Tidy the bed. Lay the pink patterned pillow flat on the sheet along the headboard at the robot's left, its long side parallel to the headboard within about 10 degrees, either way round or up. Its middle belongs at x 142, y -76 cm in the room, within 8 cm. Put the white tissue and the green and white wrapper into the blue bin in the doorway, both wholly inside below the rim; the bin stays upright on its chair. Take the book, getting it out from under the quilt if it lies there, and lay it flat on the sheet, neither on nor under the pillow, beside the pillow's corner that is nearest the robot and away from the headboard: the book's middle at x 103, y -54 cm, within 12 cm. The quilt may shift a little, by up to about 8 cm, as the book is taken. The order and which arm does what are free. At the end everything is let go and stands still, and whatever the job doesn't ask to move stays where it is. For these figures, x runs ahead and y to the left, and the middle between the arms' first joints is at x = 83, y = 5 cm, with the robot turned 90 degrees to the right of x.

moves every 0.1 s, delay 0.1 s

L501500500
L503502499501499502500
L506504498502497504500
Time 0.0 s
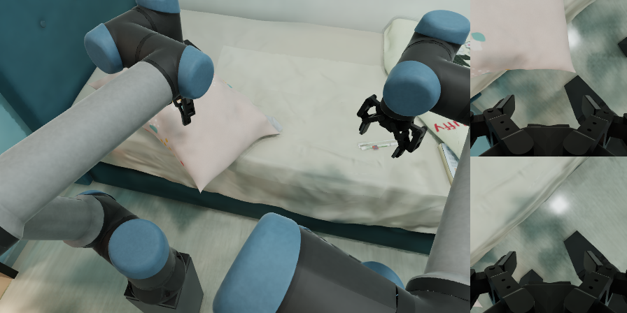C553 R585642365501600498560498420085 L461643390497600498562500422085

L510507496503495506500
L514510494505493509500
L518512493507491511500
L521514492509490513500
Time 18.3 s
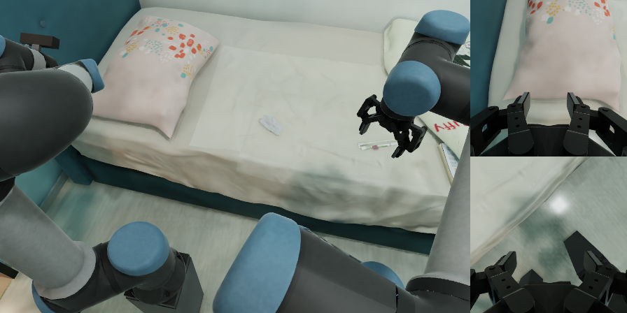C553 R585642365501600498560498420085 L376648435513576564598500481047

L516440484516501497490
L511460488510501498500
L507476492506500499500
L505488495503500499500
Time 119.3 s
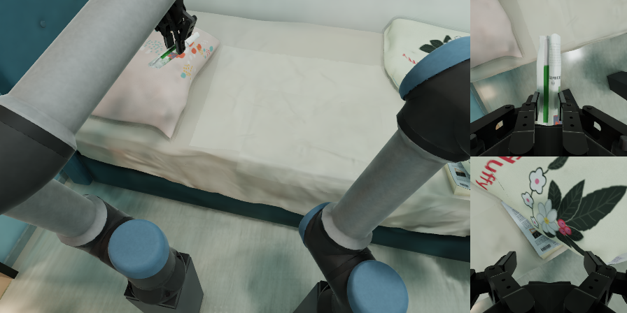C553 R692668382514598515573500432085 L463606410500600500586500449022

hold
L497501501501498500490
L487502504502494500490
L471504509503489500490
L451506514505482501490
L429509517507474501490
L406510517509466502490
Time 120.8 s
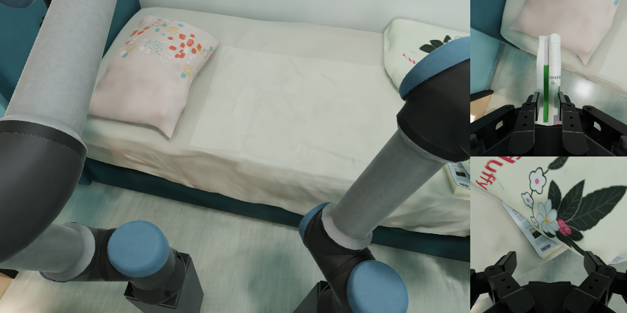C553 R692668382514598515573500432085 L402611411488598514597509521022

L392508451509461505490
L381509432510455507490
L414507446507466505490
L403507426509460507490
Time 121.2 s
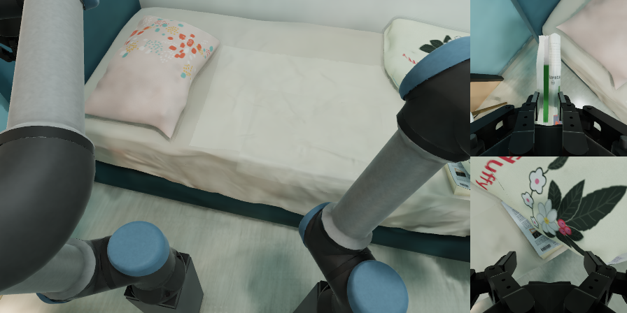C553 R692668382514598515573500432085 L374614399478596515583510555022

L395508405510454508490
L415506419508462507490
L412506399509457509490
L416506384509455510490
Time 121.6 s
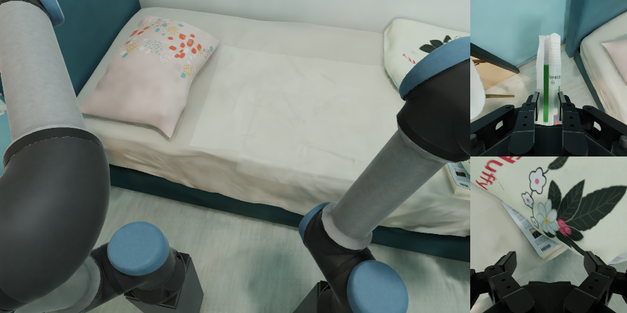C553 R692668382514598515573500432085 L351615380468594513560509580022

L435505405507464508490
L438505391507461509490
L445505384507460509490
L460504407505469507490
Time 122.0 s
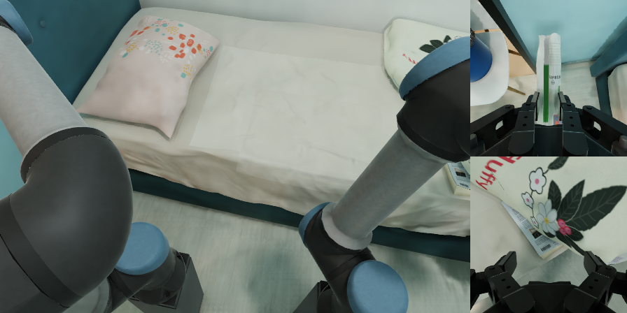C553 R692668382514598515573500432085 L334616356458591506529507595022

L465503401505468508490
L472503403505469508490
L477503405505470508490
L483503414504473508490
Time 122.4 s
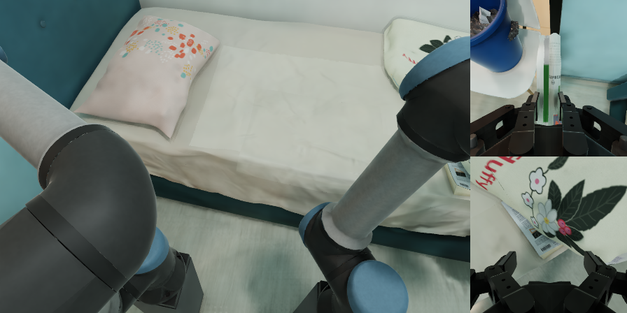C553 R692668382514598515573500432085 L324617331452588497502504600022

L489502434503479506490
L494501456502486504490
L497501474501492503490
L499501487501496502490
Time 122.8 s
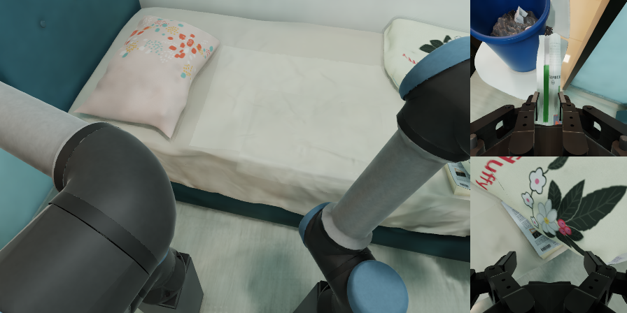C553 R692668382514598515573500432085 L321618314449585490483501599022

L500500493
L500500497
hold
hold
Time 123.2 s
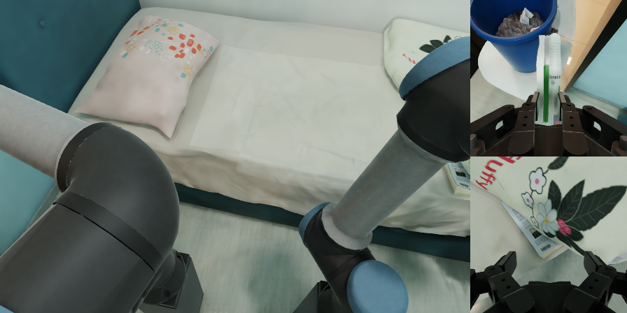C553 R692668382514598515573500432085 L321618312448585489481500598022

hold
hold
hold
hold
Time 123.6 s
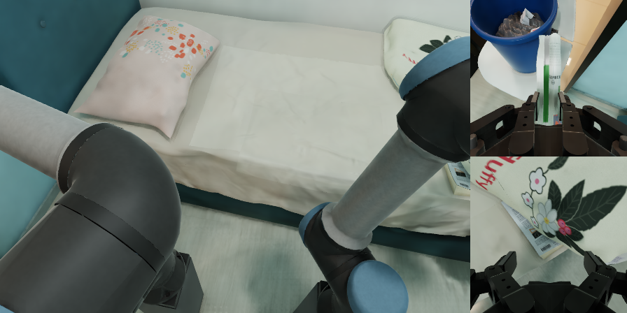C553 R692668382514598515573500432085 L321618312448585490480500598022

hold
L497499500
L487496498499500498490
L472492495499500496490
L453488490498500493490
L433487483498500491490
L415489473499500488490
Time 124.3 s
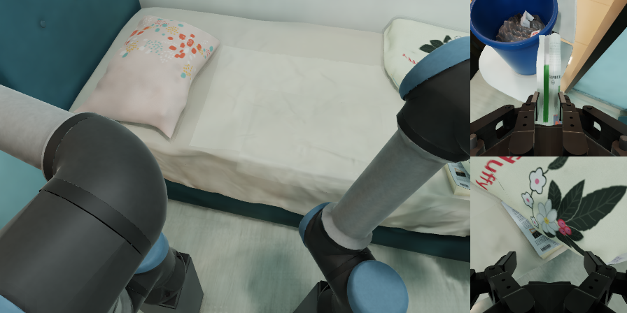C553 R692668382514598515573500432085 L315616311450586489480501598022

L399495461499499487490
L388504447500499486490
L411507454501499489490
L409517443502500489490
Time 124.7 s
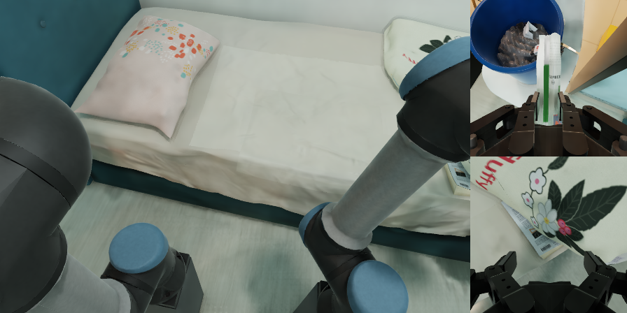C553 R692668382514598515573500432085 L293614303459590488480504598022

L409527431503500489490
L406537417504500488490
L427533431503500491490
L431539424504500491490
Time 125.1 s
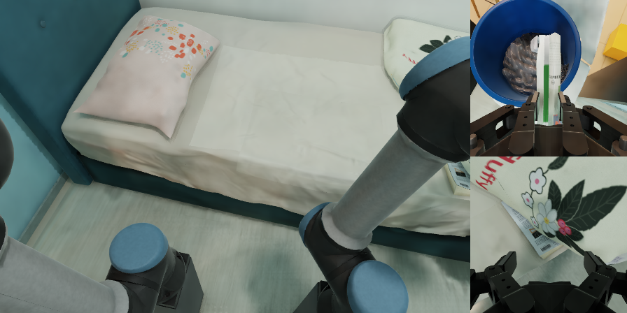C553 R692668382514598515573500432085 L271619287467594490480504598022

L440544422504499492490
L445546420504499493490
L454545425504499493490
L466537440503500495490
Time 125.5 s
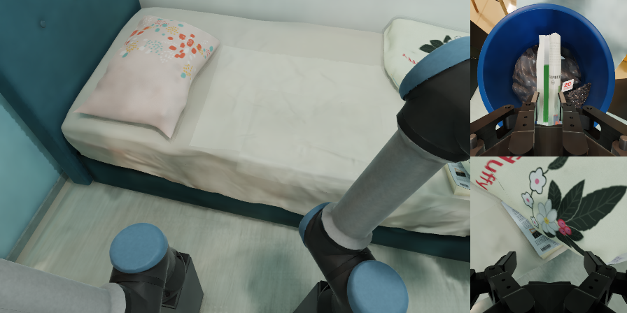C553 R692668382514598515573500432085 L256628269473596492480502598022

L479526459503500496490
L488517476
L495510487
L498506494
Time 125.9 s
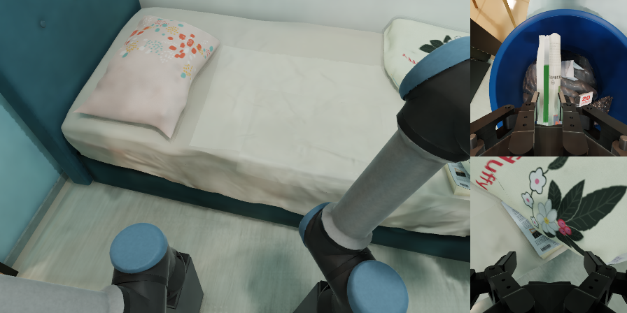C553 R692668382514598515573500432085 L250635257476597495479500598022

L499503497
L500502499
hold
hold
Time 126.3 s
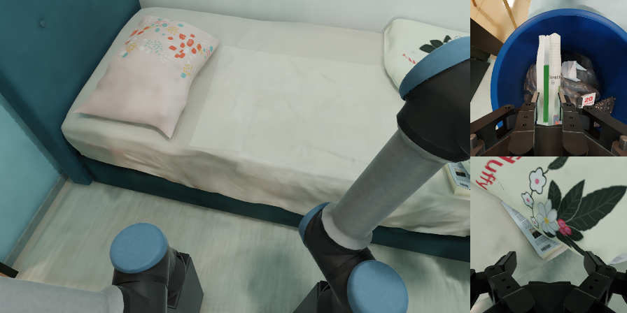C553 R692668382514598515573500432085 L249636256477597495479500598022

hold
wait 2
L494543500501500495490
L488626498503500485490
L489624498503500485490
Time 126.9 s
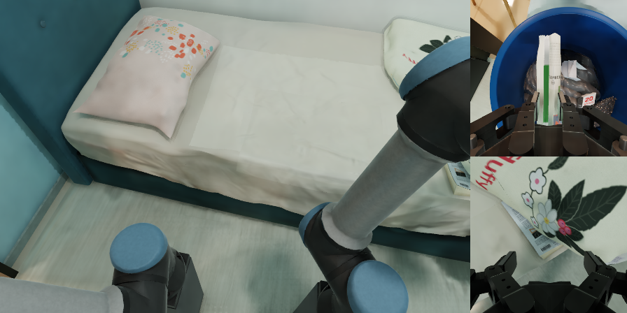C553 R692668382514598515573500432085 L249639256478598496479500598022

L491606498502500487490
L496612498502500486490
L499581498502500490490
L500560498501500493490
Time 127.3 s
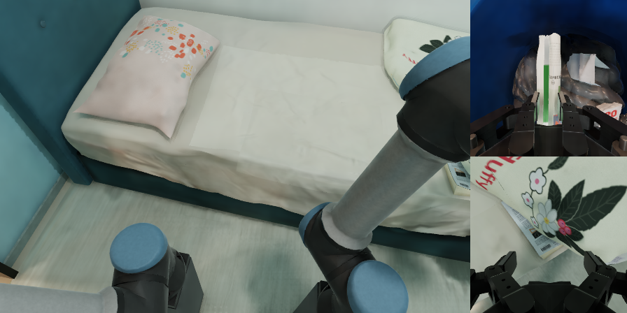C553 R692668382514598515573500432085 L247667256490600498480500598022

L500537499501500496490
L500520499
L500511499
L500506499
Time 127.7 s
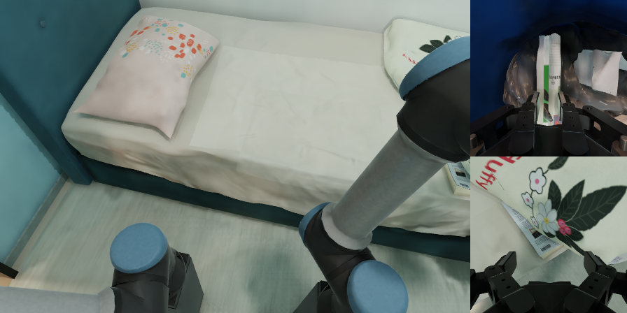C553 R692668382514598515573500432085 L247678256495600499480500598022

L500504499
hold
hold
hold
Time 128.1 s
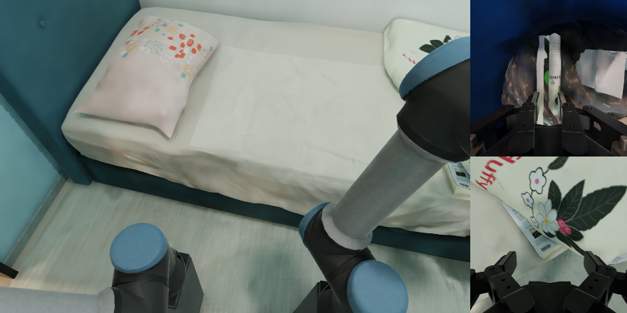C553 R692668382514598515573500432085 L247679255495600499480500598022

hold
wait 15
L499499500500500500520
L500499500500500500520
L500500500500500500520
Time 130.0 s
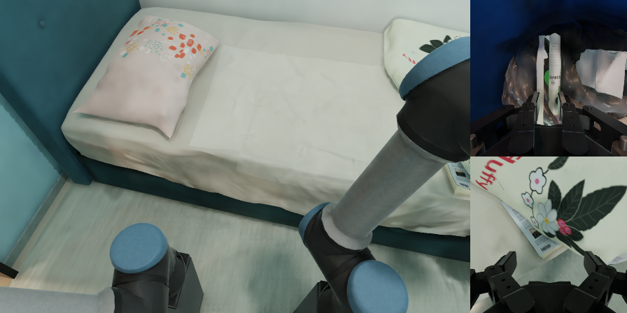C553 R692668382514598515573500432085 L247679255495600499480500598022

L500500500500500500520
L500501500500500500517
hold
hold
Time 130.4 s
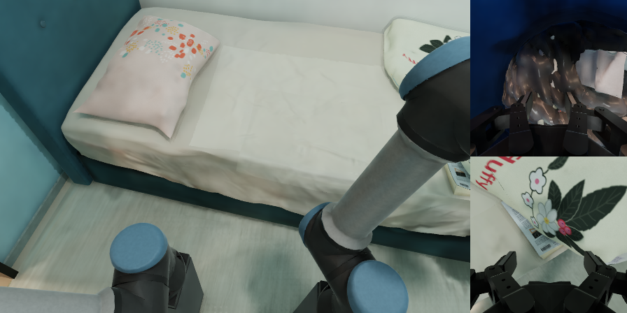C553 R692668382514598515573500432085 L247679255495600499480500598042

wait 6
L500493500
L501486500500500502500
L503466501499500505500
L504447501498500507500
L506431501498500509500
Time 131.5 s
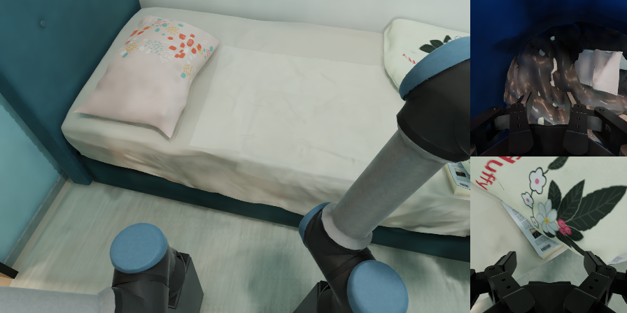C553 R692668382514598515573500432085 L247676255494600499479500598042

L506420502498500511500
L508414503498500511500
L509411504498500512500
L515413508497500512507
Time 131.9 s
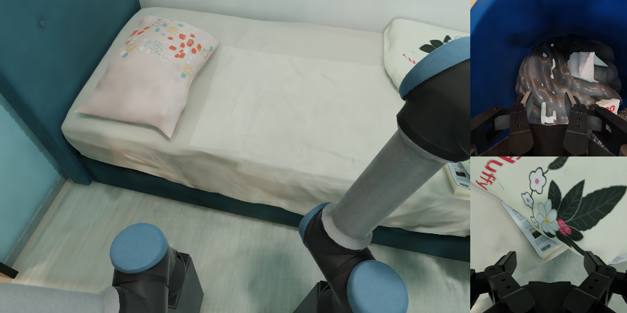C553 R692668382514598515573500432085 L248658255485599497479500598042

L521416512497500512507
L531422519497500512518
L540426525497500512518
L547430529498500512524
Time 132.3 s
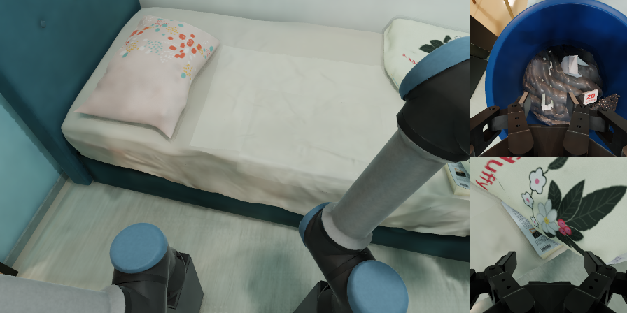C553 R692668382514598515573500432085 L253638258476597494479500598048

L551433532498500512522
L553436533498500512525
L553438533498500512521
L545449528498500510518
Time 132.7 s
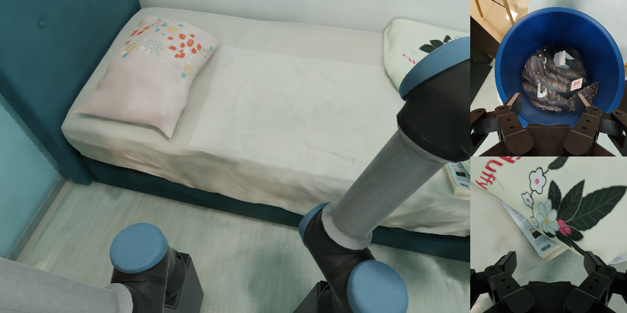C553 R692668382514598515573500432085 L264622265466594493479500598069

L536459523498500508514
L524473516499500505507
L514483510499500503500
L508491506
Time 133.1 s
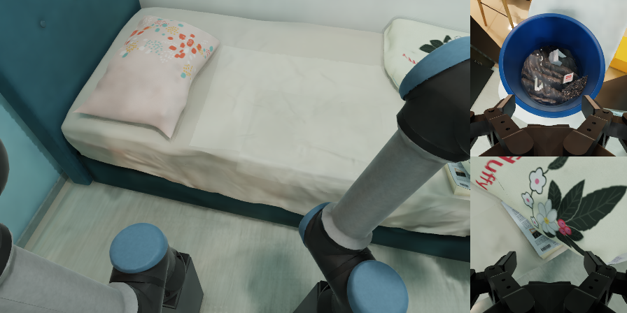C553 R692668382514598515573500432085 L274611270460591491479500598084

L504495504
L502498503
L500499502
hold
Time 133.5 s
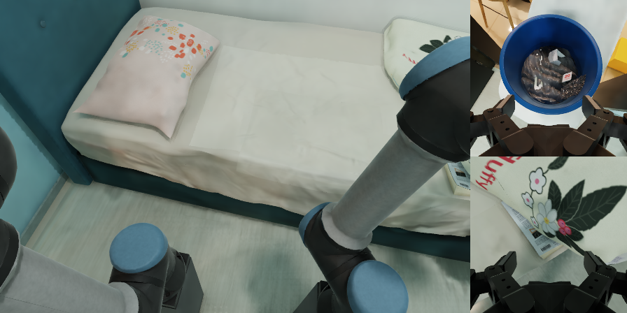C553 R692668382514598515573500432085 L275610271459591491479500598085

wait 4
R500503501500501501500
R501510503500505502500
R501520507499511504500
R500533512499518507500
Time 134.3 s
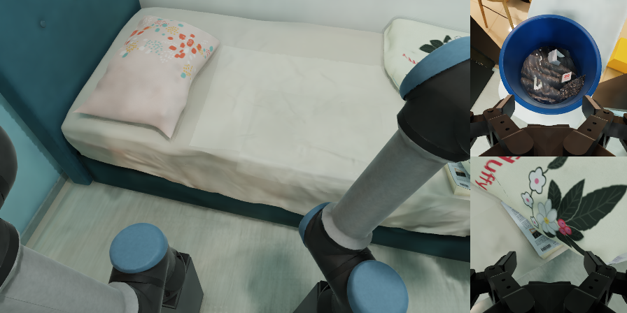C553 R692669382514598515572500431085 L275609272459591491479501598085

R499545517498525509500
R498556520497531510500
R496564522496535511500
R494569523495538510500
